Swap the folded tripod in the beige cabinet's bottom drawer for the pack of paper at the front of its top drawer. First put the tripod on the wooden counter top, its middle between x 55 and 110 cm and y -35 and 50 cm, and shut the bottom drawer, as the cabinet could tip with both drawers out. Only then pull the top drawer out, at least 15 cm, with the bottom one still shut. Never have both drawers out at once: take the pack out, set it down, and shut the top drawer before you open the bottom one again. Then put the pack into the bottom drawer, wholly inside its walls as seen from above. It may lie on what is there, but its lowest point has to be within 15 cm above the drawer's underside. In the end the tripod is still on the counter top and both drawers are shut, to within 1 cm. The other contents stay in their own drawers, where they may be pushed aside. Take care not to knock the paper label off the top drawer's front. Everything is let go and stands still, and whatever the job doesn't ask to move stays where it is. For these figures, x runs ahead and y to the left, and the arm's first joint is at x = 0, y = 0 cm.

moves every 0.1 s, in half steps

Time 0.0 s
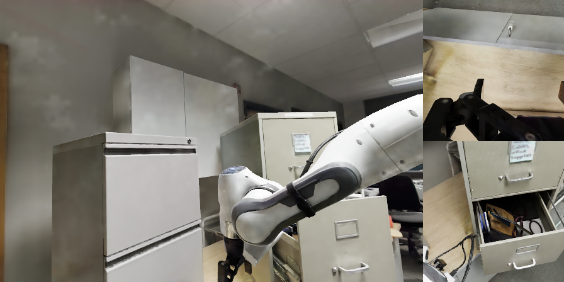C495 R517594406502597526429519432087e609502319

R506476501500496500468
R513452503500490498468
R528400505499480496471
R545358506497474495481
R552328502495468495491
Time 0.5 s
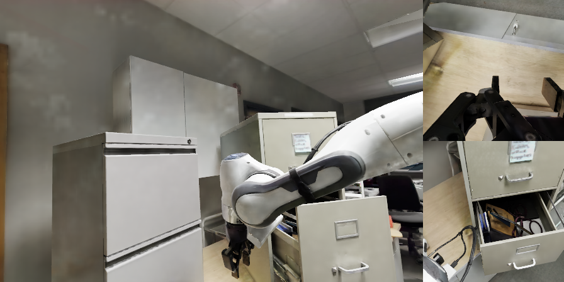C495 R520582408501596526436521426055e612502317

R553318497495466495500
R555320497495464495500
R555326497492462494500
R564336501492460494500
R572342507492460494500
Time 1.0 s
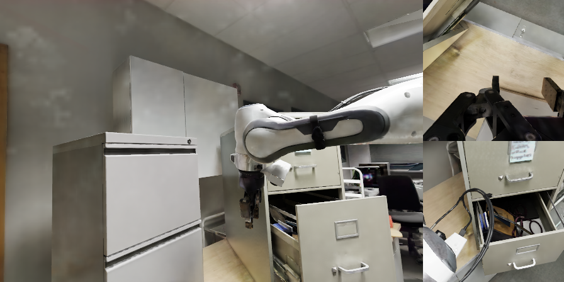C495 R530551410500597526452523415055e618503313

R594362514492458494500
R611378518492456492500
R635408523492456492500
R649432527492456492500
R662462530494458491500
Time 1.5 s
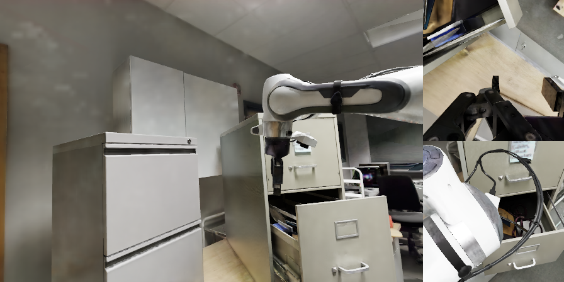C495 R555529415497598522478520405055e624504312

R669480533496460491500
R670494530498462492500
R672500528498462492500
R672506528498462492500
R671508526496462493500
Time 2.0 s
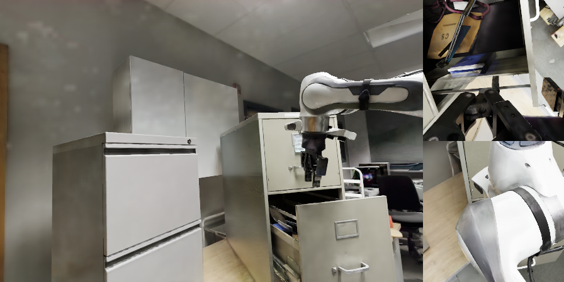C495 R587527423496598519500519402055e632507310

R654510522496464493500
R637508520498468492500
R600502515499474494500
R568498508499480494500
R536494504499488496500
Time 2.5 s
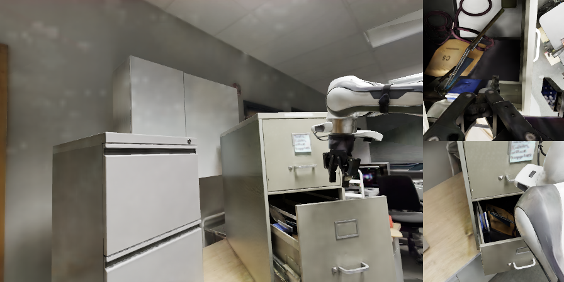C495 R609529427496598518515518403055e637509309

R516494500499492496500
R508494498499494496500
R505494497499494496500
R508494498
R508494498
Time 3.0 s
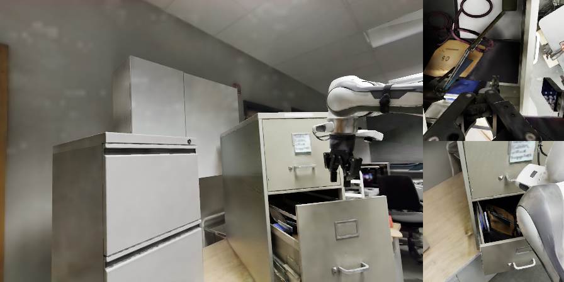C495 R610528427497598517518518403055e637509310

R506494499
R504496499
hold
hold
hold
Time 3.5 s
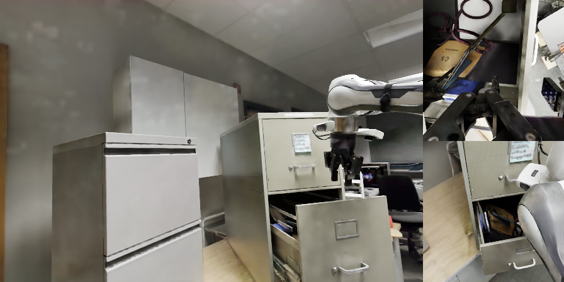C495 R611528427497598517519517403055e638509310

hold
R499520496498500500500
R501538494496500499500
R501576485489500498500
R499610480485498497500
R501614471485498497500
R502604465489498498500
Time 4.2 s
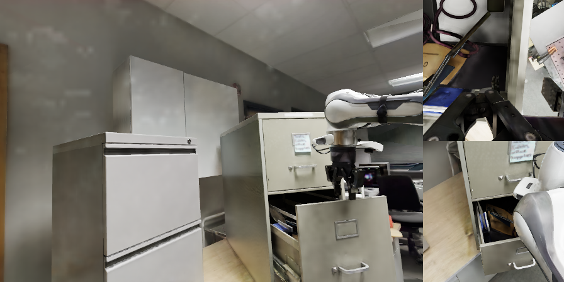C495 R612541424500600507521507402055e639509310

R505568460
R506540455
R507518453507502504500
R508510449507504504500
R509508436507504502500
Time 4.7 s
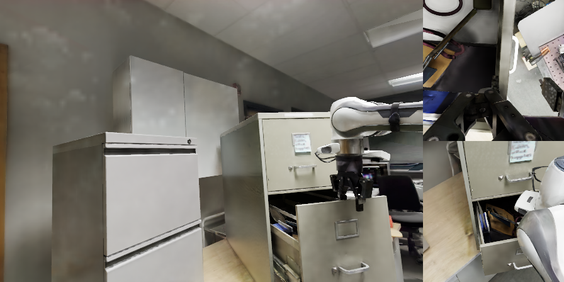C495 R613547419499600506523506403055e643512305

R513506417504506501500
R518506395502506500500
R520506378500506500500
R523506367498506500500
R524506362498506500500
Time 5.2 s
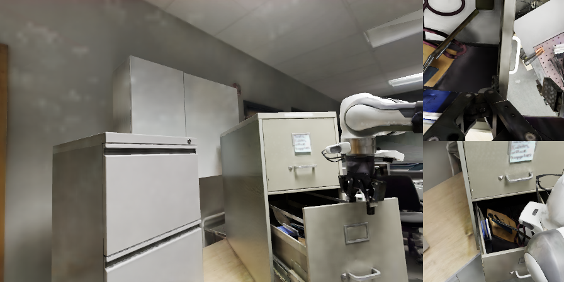C495 R614547410499600507523507403055e646517297

R524506362498506500500
R524506364500506500500
R523506375500508500500
R521506384500508500500
R516506405500508500500
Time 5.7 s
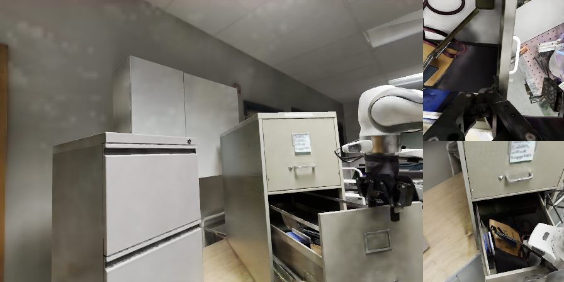C495 R618547393498600507524507403055e650526286

R512506423500508500500
R509506442500508500500
R506504455500508498500
R504504464498508499500
R504504466498510499500
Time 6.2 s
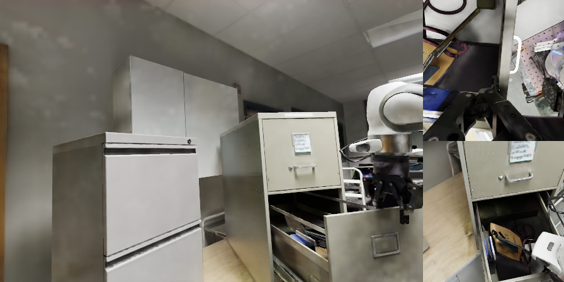C495 R619547388498600508524508403055e651529283

R504504466498510499500
R504504466498510499500
R504504466498508499500
R504504466498508499500
R500500484498508499500
R496494501498508499500
R494456516498508499500
R490416533498508499500
R486388561496518501500
R482374585495524503500
R477408625491540506500
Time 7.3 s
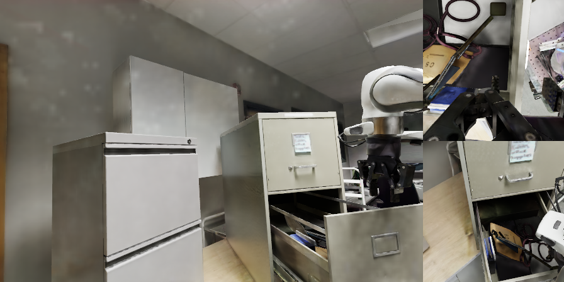C495 R620533396498599510518510402055e647521291

R476446656490552511500
R473500667489562513500
R471538668489568515500
R469588625491570515500
R469626584494570516500
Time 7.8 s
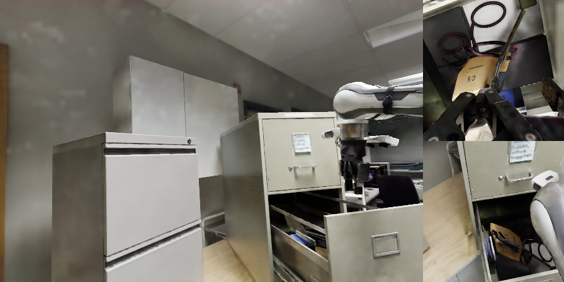C495 R617535421495600506486505401055e636509308

R472640544496564516500
R474642519498558517500
R478612503500546516500
R481584497503536514500
R484548494505524511500
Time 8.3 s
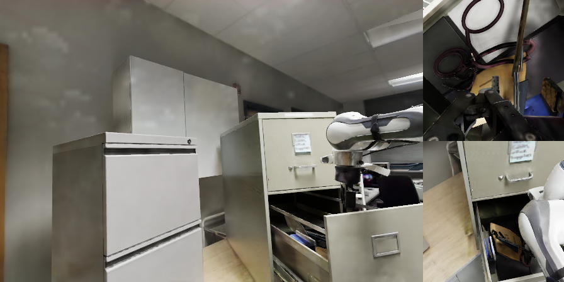C495 R614557428492600504457500410055e633507308

R484524492505516511500
R486510493504512509500
R486506495504510509500
R489506497504508507500
R489508497504508507500
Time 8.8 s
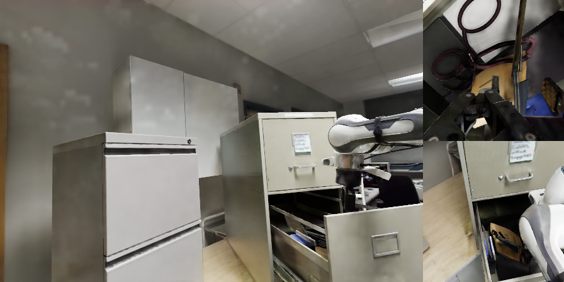C495 R613559428490599505453500412055e634508307

R491508496503506505500
R493504496503504503500
R495500495
hold
hold
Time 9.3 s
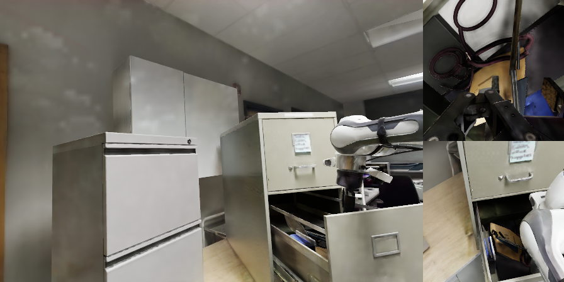C495 R612560427488599507451500413055e634509305

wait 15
R499514502
R497530503
R491566504
R486598503
R486608501
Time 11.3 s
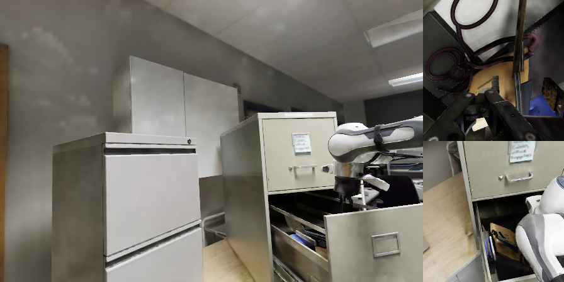C495 R611566428488599507451500413055e634508305

R487604499500498500500
R493578498
R497556497
R503532495
R505518495
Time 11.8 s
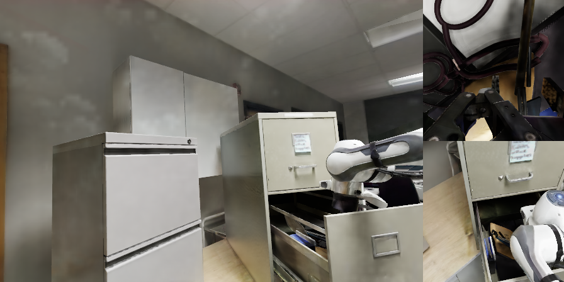C495 R608580429487599506452499412055e633508306

R507510496
R507508496
R507506496
R507506494
R507506494
R505504495
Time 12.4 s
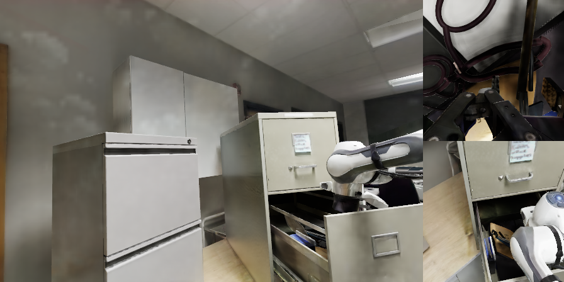C495 R609581429488599506452500412055e633508306

R501500496
R499498496
hold
hold
hold
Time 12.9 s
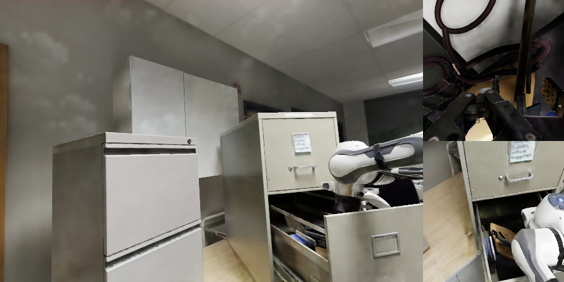C495 R609581428488599507452500412055e634509305

hold
hold
R499500502498500500460
R499500502498500500460
R499500502498500500460
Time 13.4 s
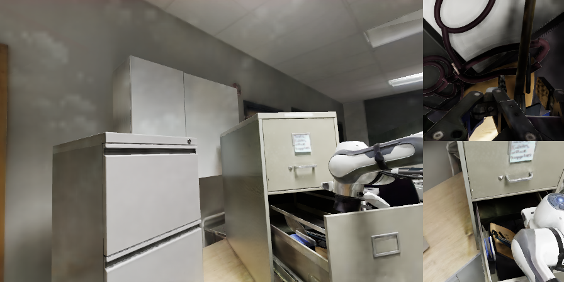C495 R609581428488599507452500412037e634509305

R500500502498500500460
R500500502500500500467
R500500502500500498477
R500500502500500498486
R500498502500500498486
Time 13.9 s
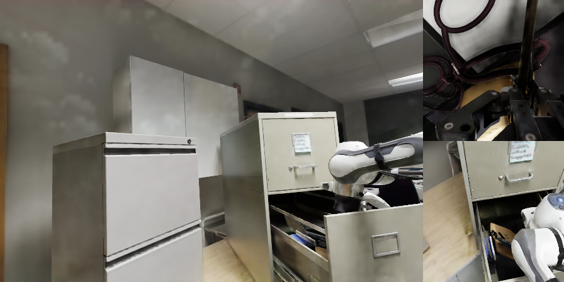C495 R609581428488599507452500412013e634509305

R500498502500500498486
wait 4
R497478503
R493458504
R489414507
R483376508
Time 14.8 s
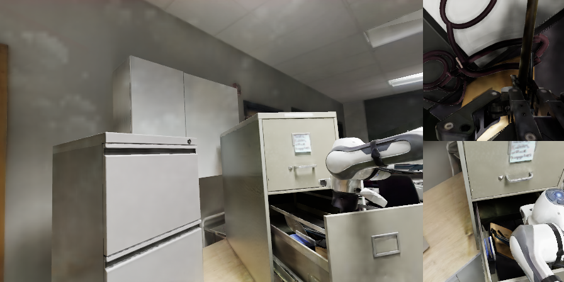C495 R608576429490599507453501412013e634508306

R483334508
R483310506
R483298504499502506490
R483294504498502507490
R481294505498502507490
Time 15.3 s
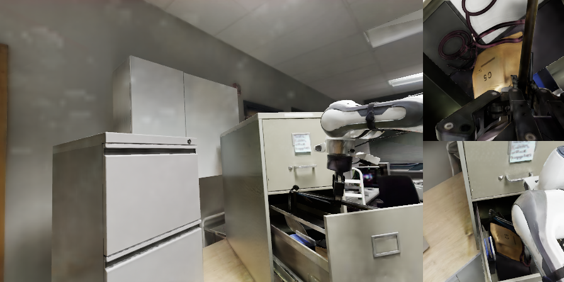C495 R607543429490599508453502412013e631506311

R479296507
R445312509499492504490
R411326514501482504490
R364374515505468503490
R333416514509458502490
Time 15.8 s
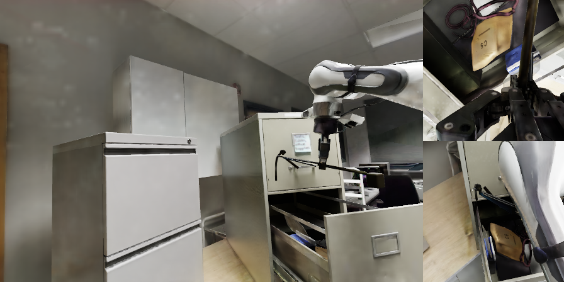C495 R594513430487599509460503408013e622503323

R313454511511450503490
R310474505511448503490
R312482505512448507490
R312482507515448509490
R314482506515446509490
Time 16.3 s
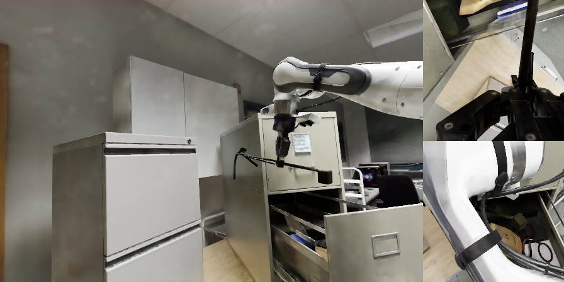C495 R557510430485598511490509401013e612502332

R312482507515446509490
R312486505515446509490
R309492503515444509490
R312506497514442505490
R314516490511440503490
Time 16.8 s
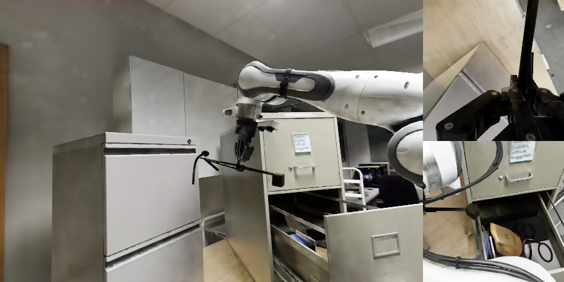C495 R521513428480597512524516404013e599503339

R324538477508440500490
R331554467505438497490
R353580462503440495490
R369600460501444494490
R399626467499454496490
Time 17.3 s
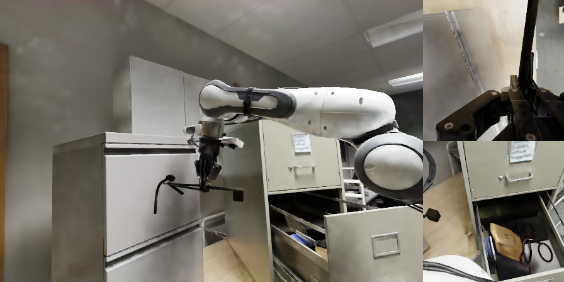C495 R491529420484598507557515419013e586506344

R426646475497462497490
R461664485495474497490
R487672491495482497490
R507676494496490499490
R517678496494494499490
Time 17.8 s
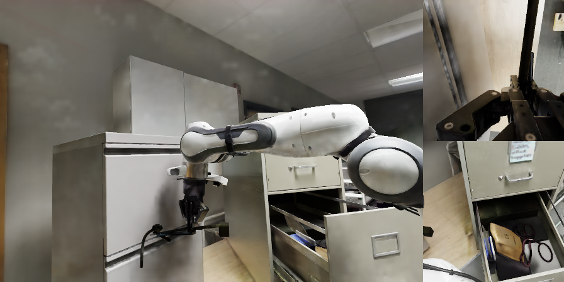C495 R481563419489599502568508427013e582507344

R521678495494496499490
R523676494494496501490
R520676497494498501490
R518676498492498502490
R514676499492498502490
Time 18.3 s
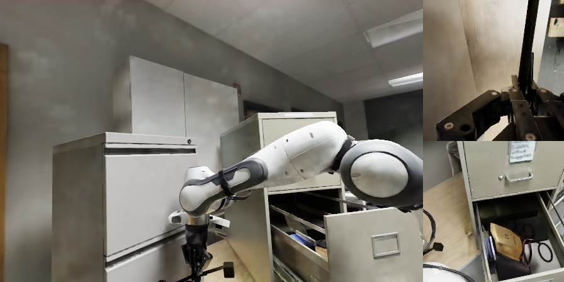C495 R483596419494600499569503428013e580509345

R510676500491500504490
R508662500491500504490
R507648502493500504490
R505606503495500505490
R500568502496500507490
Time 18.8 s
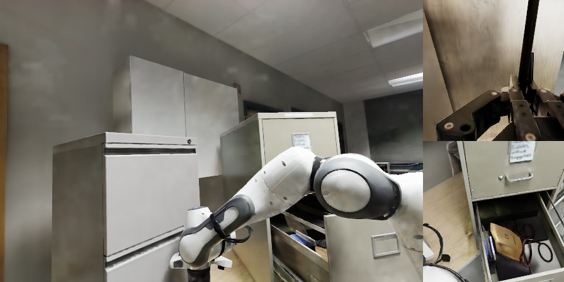C495 R485630419498600495570498428013e571515352

R500530500496502509490
R500506500496502509490
R504498499496502509490
R504498499496502509490
R504498499498500509490
R504498499498500509490
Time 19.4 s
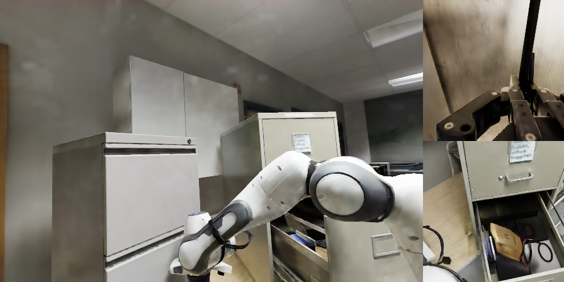C495 R484634419497600495569498428013e569516353

R504498499498500509490
R506498499496502507490
R508496498498502507490
R510496498
R509496496
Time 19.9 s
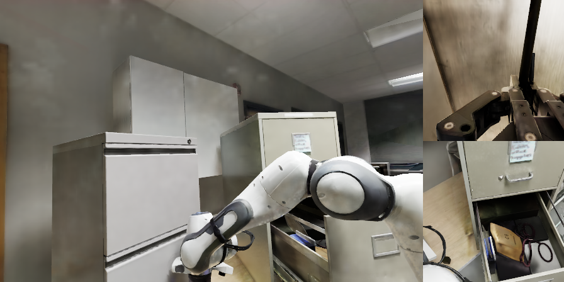C495 R484634419494600494569500428012e570516354

R509496496498500500539
R507496496498500500539
R505496497500500498538
R501496498500500500529
R499496496500500500520
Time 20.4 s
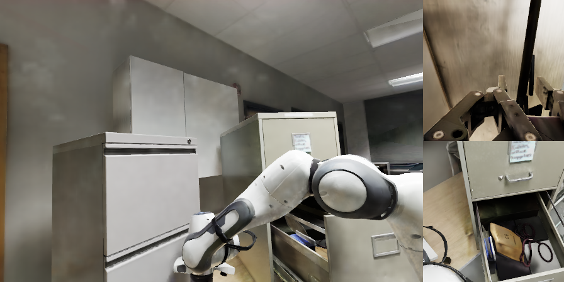C495 R485634419493600494569500428041e571515353

R500496498500500500511
hold
hold
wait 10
R502474500
R502444500
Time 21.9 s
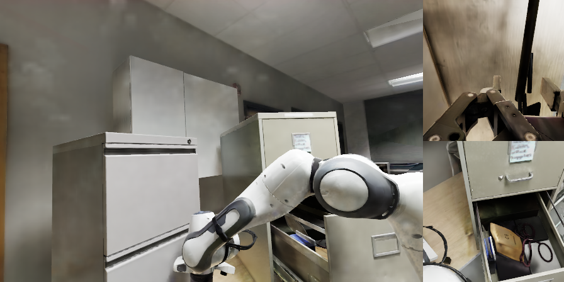C495 R485633418493600494569500428052e572514352

R504390501
R507342504
R514312505
R518302506
R537312491508506498500
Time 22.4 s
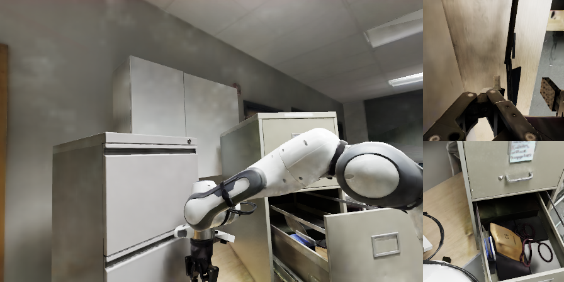C495 R486608417492599492570500429052e580509348

R553328475510510498500
R584362447514516499500
R605388423518520500500
R628416401521524503500
R643432385524526504500
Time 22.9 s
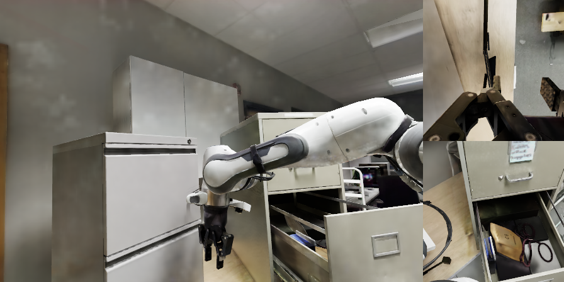C495 R498580409491600499564505423052e598502334

R651440379524526506460
R653444378526528506460
R654444382527528508460
R653444384527528508461
R654444390529528509471
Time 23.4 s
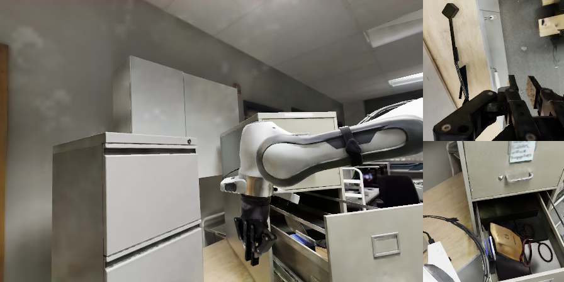C495 R524567385490599512552515416019e630506310

R653442395529530509480
R658442406531530509490
R663442417531532511500
R672448446531532511500
R680454468532532513500
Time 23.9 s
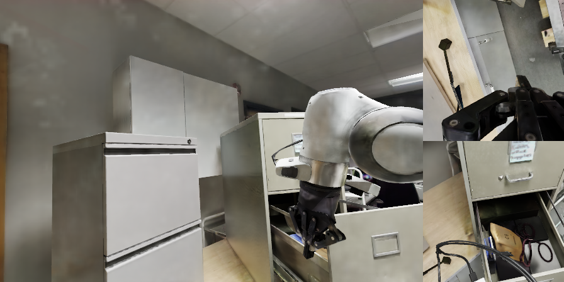C495 R555556365490595529536531412000e657532287

R685466506530530513500
R685474533528530514500
R667486577526524512500
R649496606523516511500
R600502605518508506500
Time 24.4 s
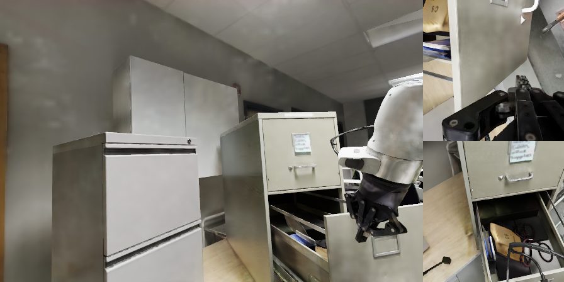C495 R588552373491589545519546413000e667556276

R556500593512502505500
R519496569509500502500
R505490552506500501500
R501488539
R501486531
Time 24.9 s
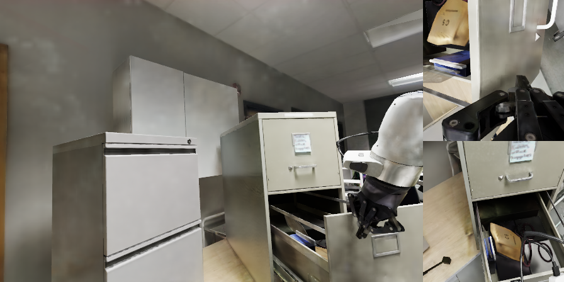C495 R592553381490588547517548414000e668559277

R502486526
R502486526
R502486526
R502486526
R501488520
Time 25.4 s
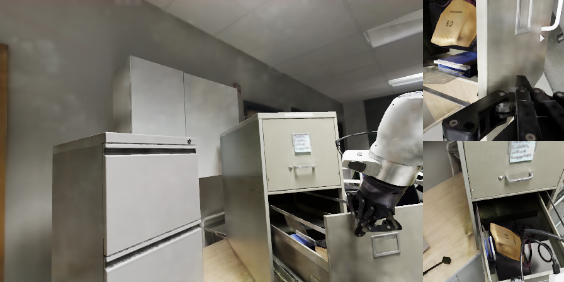C495 R592553383490587549517550415000e668558276

R501490512
R499492506
R500492502
R500494500
hold
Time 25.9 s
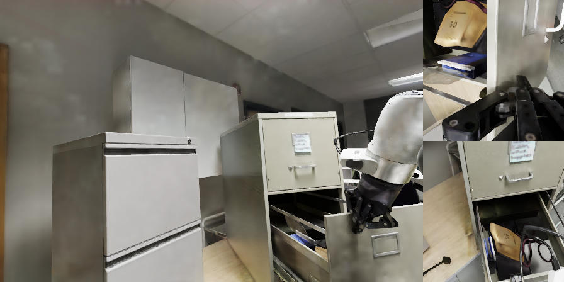C495 R592552384490587549517550415000e667556276

hold
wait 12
R499502506
R497502515
R495502528
R490500542
